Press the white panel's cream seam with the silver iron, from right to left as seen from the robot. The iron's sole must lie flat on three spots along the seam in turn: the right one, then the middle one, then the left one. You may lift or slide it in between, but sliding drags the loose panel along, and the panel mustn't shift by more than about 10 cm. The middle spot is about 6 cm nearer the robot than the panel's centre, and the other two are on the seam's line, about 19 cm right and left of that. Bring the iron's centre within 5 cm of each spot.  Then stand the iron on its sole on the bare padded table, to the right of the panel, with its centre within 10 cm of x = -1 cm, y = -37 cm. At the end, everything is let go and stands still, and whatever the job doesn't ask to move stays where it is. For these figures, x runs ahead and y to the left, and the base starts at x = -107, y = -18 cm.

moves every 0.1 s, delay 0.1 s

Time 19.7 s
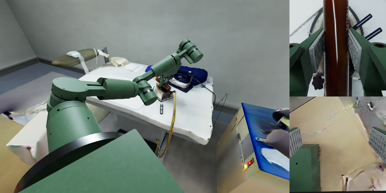C539 R628649192524595518558501419087e592636158 L530627444479591535586500551030e494583378 E555539

L500500500501500500472
L500497500
L500492500
L495487500500499500490
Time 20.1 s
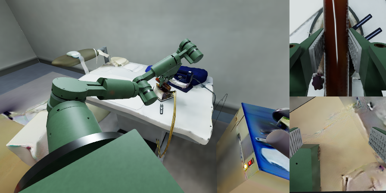C539 R628649192524595518558501419087e592636158 L530627444479591535586500552030e494583378 E555539

L489484500500497500490
L480481499500494500490
L473478498501492499490
L470477498501491499490
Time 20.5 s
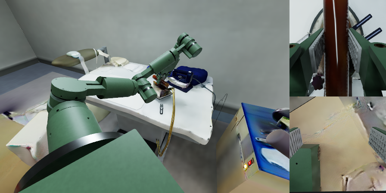C539 R628649192524595518558501419087e592636158 L523620443476592533582500558030e492580380 E555539

L468477498500490500490
L483486500501495500490
L497496501
hold
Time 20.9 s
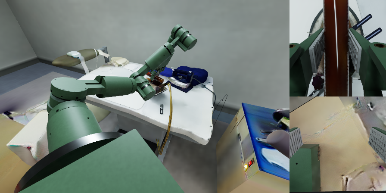C539 R628649192524595518558501419087e592636158 L513613442474591531575500566030e490580382 E555539

hold
hold
L487505501500496500490e495506502
L455517500498487500490e482523505
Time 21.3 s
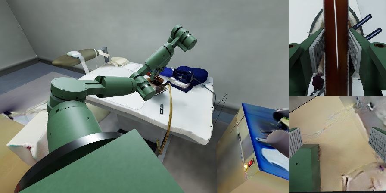C539 R628649192524595518558501419087e592636158 L512613442473591530575500566030e488582382 E555539

L420527497498477500490e468538506
L402528491500471500490e458544505
L407522485501472501490e459537503
L439512488501482502490e473523501
